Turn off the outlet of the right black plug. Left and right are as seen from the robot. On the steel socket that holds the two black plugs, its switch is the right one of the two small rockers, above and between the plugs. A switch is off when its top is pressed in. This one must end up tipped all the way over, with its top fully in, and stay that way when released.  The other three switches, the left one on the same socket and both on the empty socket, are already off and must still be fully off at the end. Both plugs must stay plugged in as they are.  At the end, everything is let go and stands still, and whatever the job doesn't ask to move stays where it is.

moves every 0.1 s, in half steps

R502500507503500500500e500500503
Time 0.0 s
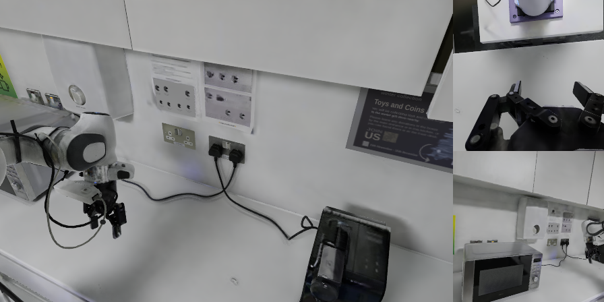C535 R413684403497594467414514549087e375589317

R508502531510498504500e505500510
R517504565522494506500e511498520
R532504607535492509500e519498535
R550500644546490511500e529498552
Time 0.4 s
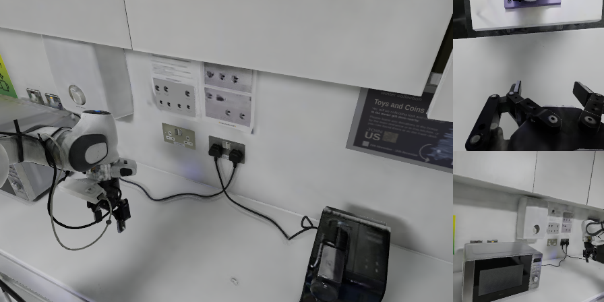C535 R415685412497598478412508547087e376589319

R573490672555488510500e539498565
R598480692560488507500e547500578
R622470701565488501500e553504586
R645460703566490494500e559508588
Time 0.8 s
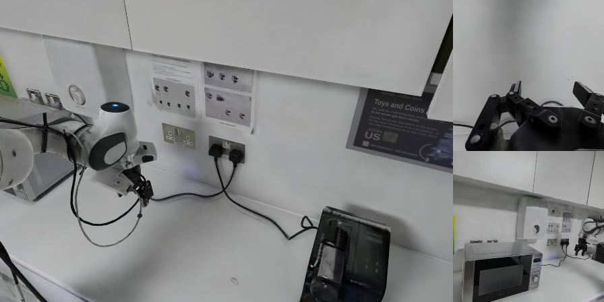C535 R428682439496599510410492542087e381589327

R665452694567492487500e561512588
R683442677567496478500e563516586
R695436654562500472500e564520582
R699434625556504466500e562522575
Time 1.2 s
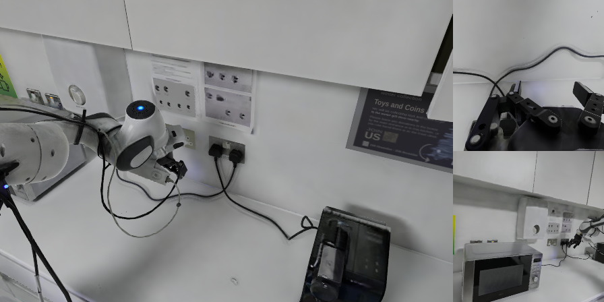C535 R451675461505591540408488538087e388590336

R695436598549506465500e559524570
R680440574540508466500e555524561
R660446554533508468500e549524553
R628454539525508474500e540520543
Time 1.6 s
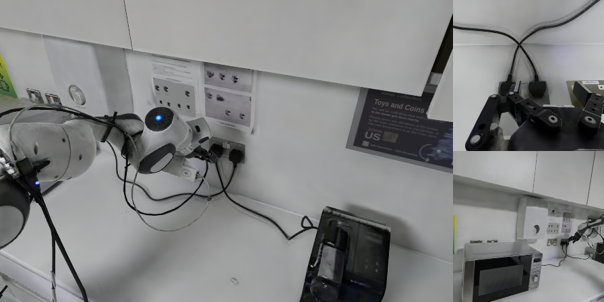C535 R478667472523578559409495541087e395593344

R590466528517504480500e529516531
R554476520510502488500e519510521
R531484516507500492500
R518486513504500495500
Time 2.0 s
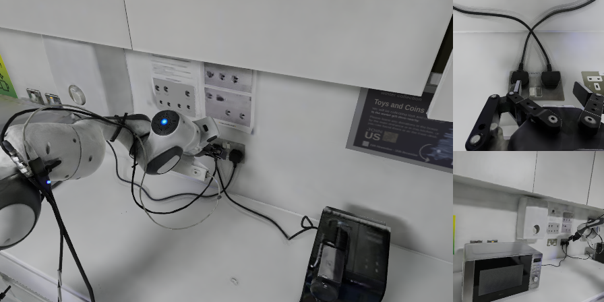C535 R487664474529572562410499544087e398595347

R515488510
R515488510
R513490509
R512492508
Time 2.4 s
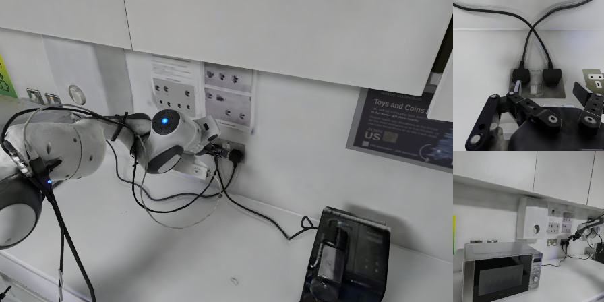C535 R488663475530572563410499544087e398595348

R508496507
R503500505
hold
hold
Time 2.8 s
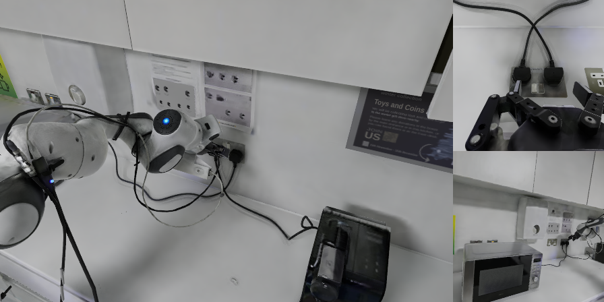C535 R489663476530571563410500543087e399595348

hold
hold
hold
hold
R505500504500500500460
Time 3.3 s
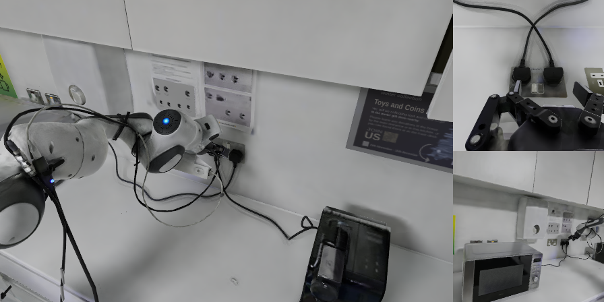C535 R489663476530571563410500543086e399595349

R509502511500500500460
R519506521500498500460
R529510531500498500460
R534512537500500500460
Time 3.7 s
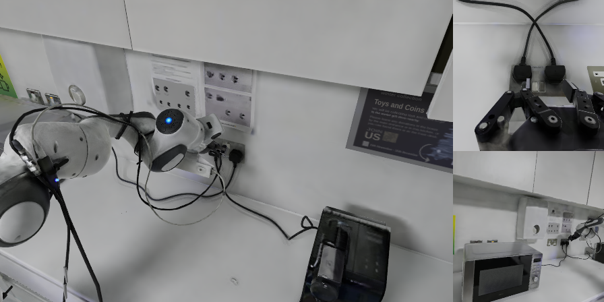C535 R490663478531571564410500543057e400596350

R538514541499500502460
R537514540499500502460
R534512537499500502460
R529512533499498502469
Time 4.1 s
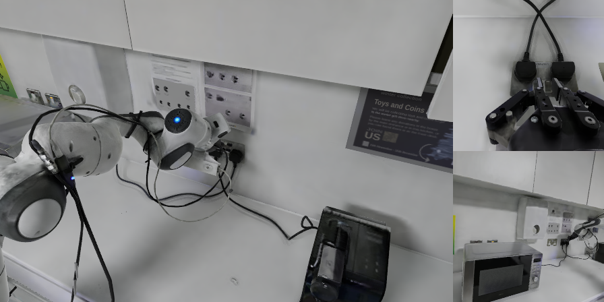C535 R496664483531570564410500544017e404600356

R526510528497498503478
R522508524497498503487
R520506520
R517504514
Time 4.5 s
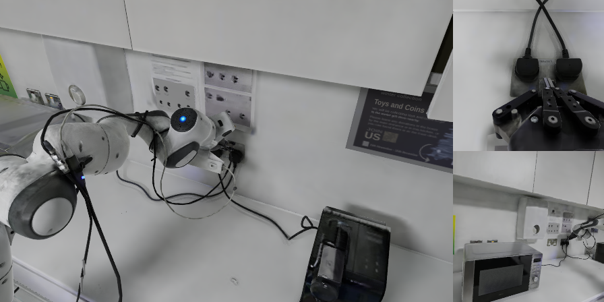C535 R499665487531570565410500543000e407602359

R515504513
R512504510
R511504509
R509504508
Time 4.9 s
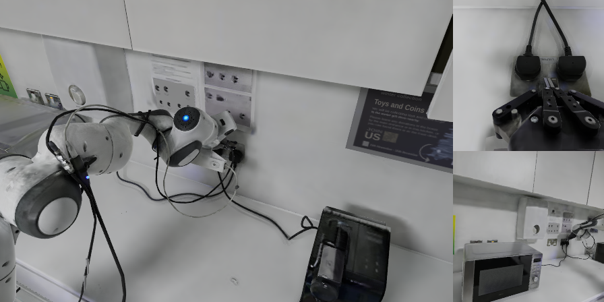C535 R500666489531570565410500543000e408603360

R509502508
R511502509
R509502511
R509502511
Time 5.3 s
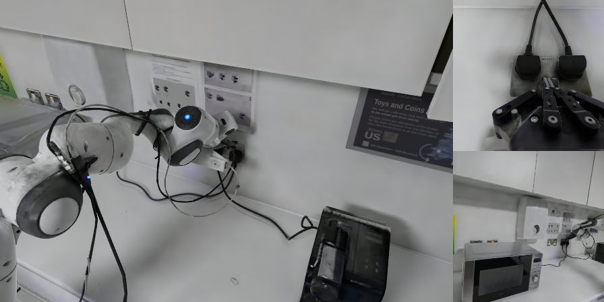C535 R500666489530570565410499543000e408604361

R509502511
R509502511
R509502511
R509502511
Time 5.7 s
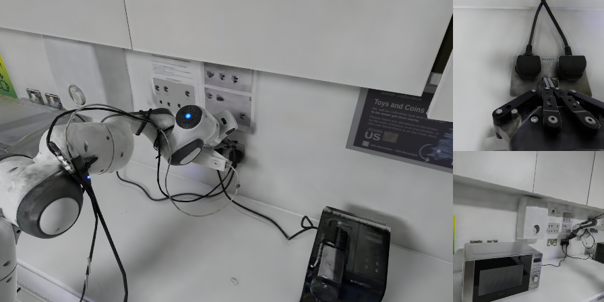C535 R500666489530571564409500542000e408604361

R509502511
R509502511
R509502511
R509502511
R509502511
R509502511
R509502511
R509502511
R504502498
R498502487
R494494476
R489488467
R483476453500502500540
R475464441498502499540
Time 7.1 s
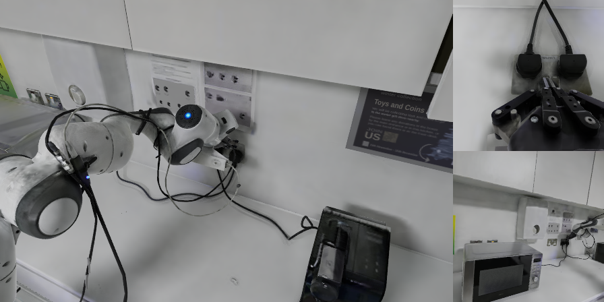C535 R500664488530570565409500542007e408603360

R468458430497502500540
R462456425497502500540
R464466426496500502540
R463476430495500503540
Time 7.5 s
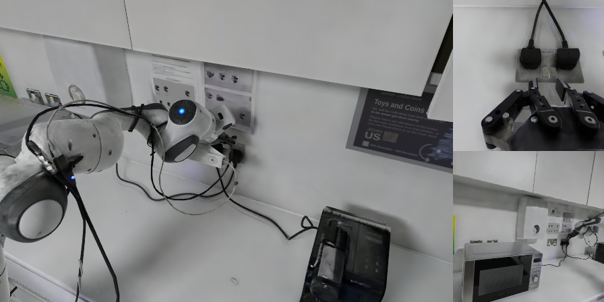C535 R498657483531569565410500543041e404599355

R467488440495500503540
R471496448495500503540
R476504455495500503534
R479506460495500503526
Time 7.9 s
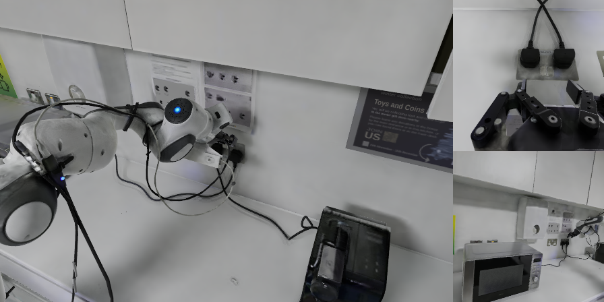C535 R497655480531569565410500543070e402597352

R481508465495500503517
R484506467495500503509
R484506467495500503500
R484506467
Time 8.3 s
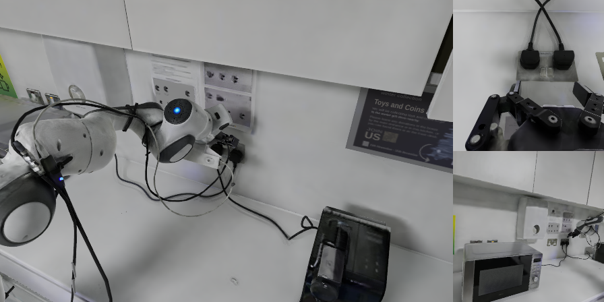C535 R496655479531569565410500543087e402597351

R484504470
R487502478
R489502488
R494502498
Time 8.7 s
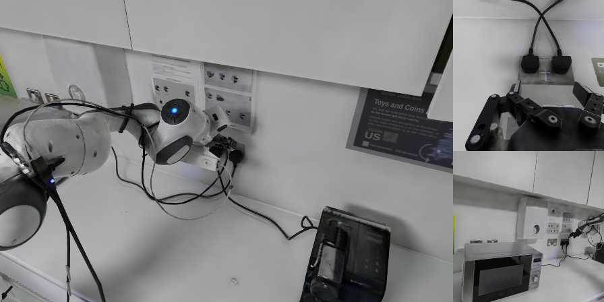C535 R495655475530571564410501543087e400596348

R499504504
R502504507
R503502508
R505500507
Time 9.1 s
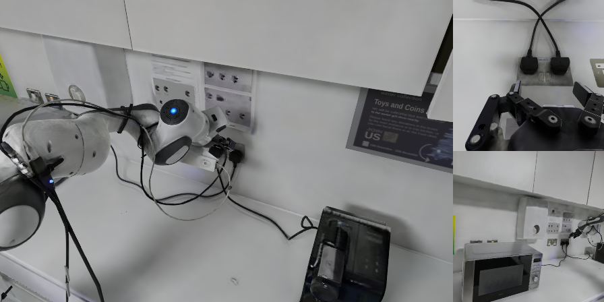C535 R494656475530571563410500543087e400595348

R505500507
R506500505
R506500505
R506500505
R505500507
R505500507
R505498507
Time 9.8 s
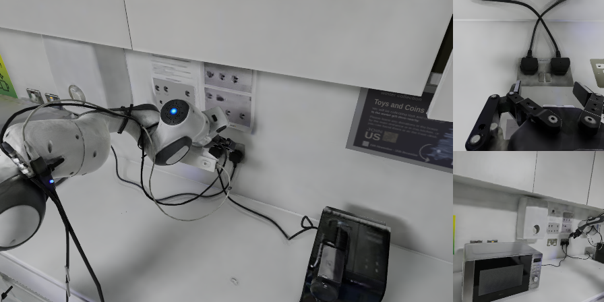C535 R494656475530571563410500543087e400595348

R505498507
R503496505
R503498503
R502498501
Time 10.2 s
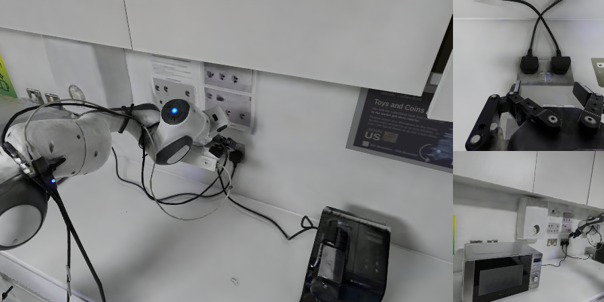C535 R494656476530571563410500543087e400596349

hold
hold
hold
hold
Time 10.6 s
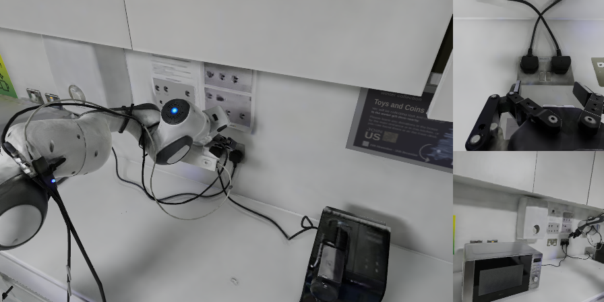C535 R495656476530571564410500543087e400596349

hold
hold
hold
hold
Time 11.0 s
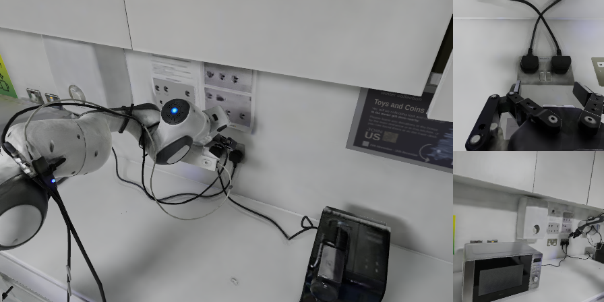C535 R495656476530571564410500543087e400596349

hold
hold
hold
hold
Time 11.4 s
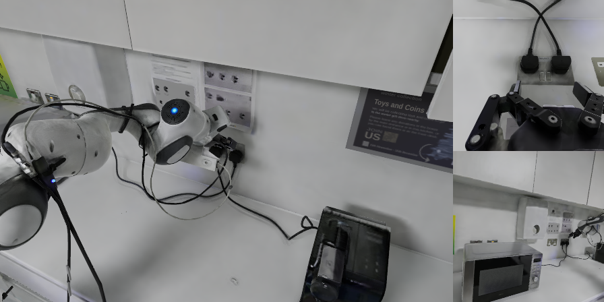C535 R495656476530571564410500543087e400596349

done
